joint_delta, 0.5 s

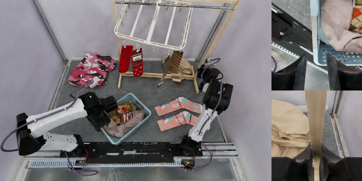R joints -26 119 65 45 -21 -4, 537 -496 123, 99 -7 -13, -7 -100 1, 12. L joints -58 69 62 -85 -12 -99, 89 158 149, 15 13 -98, 65 -76 -1, 33. Camera -193 1 891, 57 -2 -82, -1 -100 2

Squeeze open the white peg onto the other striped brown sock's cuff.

R490448403517524501498 L500500500500500500501
